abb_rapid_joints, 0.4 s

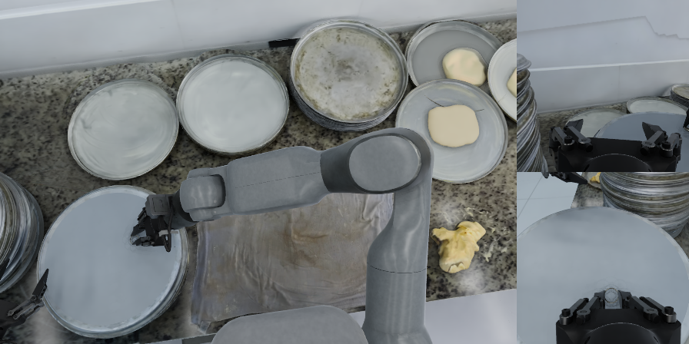R joints 55 82 -93 103 102 -17 -12, 335 248 256, -7 64 -76, 99 11 1, 21. L joints 92 -70 -104 -117 -24 30 77, 291 459 329, 91 -35 -23, -36 -93 -1, 89. Camera 110 -14 1284, 32 -4 -95, -13 -99 0
T_ROB_R: MoveAbsJ [54.9,81.9,-93.3,103.1,102.1,-17.4,-12.5], vmax, fine, tool0;
T_ROB_R: g_MoveTo 21.2;
T_ROB_L: MoveAbsJ [91.8,-70.1,-103.6,-117.4,-24.3,29.9,77.0], vmax, fine, tool0;
T_ROB_L: g_MoveTo 89.4;

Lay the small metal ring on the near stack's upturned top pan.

T_ROB_R: MoveAbsJ [52.9,81.0,-92.0,102.8,100.8,-18.9,-11.8], vmax, fine, tool0;
T_ROB_R: g_MoveTo 34.4;
